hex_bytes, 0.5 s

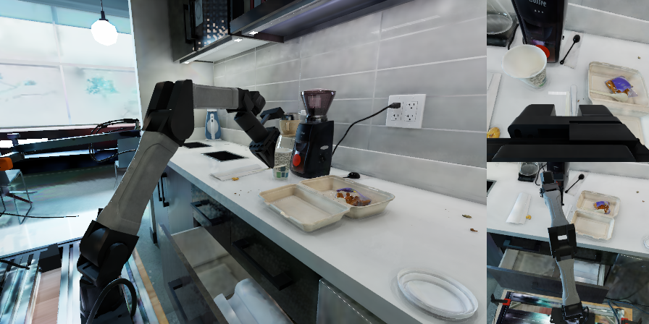R 87 196 789, 63 74 26, 52 -15 -84, 8. Camera 287, 0 23 97, 100 1 0

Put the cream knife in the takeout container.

889A187D49B28EA410FFF
